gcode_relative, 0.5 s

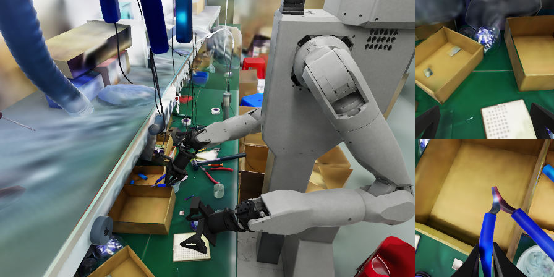R 499 176 109, 48 43 -77, 43 -87 -22, 13. L 360 427 174, 87 1 -50, 1 -100 0, 89. Camera 228 883 840, 12 -82 -56, -99 -15 0

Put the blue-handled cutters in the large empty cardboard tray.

T1 G91 G1 X20.8 Y68.9 Z0.3 A-4.5 B0.0 C2.0 S0.0
T2 G91 G1 X0.0 Y0.0 Z0.0 A0.0 B0.0 C0.0 S89.8
